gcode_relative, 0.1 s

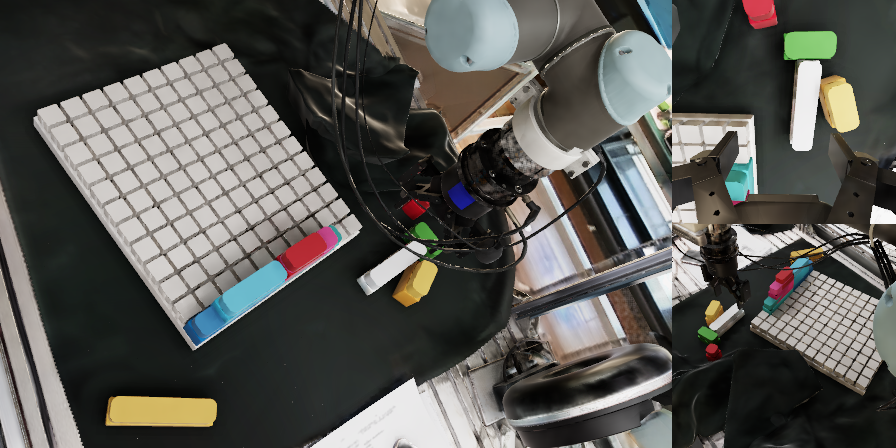R 649 142 128, 0 0 -100, 96 28 0, 78. Camera 775 -386 768, -21 52 -83, 40 82 41

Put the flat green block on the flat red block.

G91 G1 X1.3 Y11.3 Z-8.3 A0.0 B0.0 C0.0 S77.9
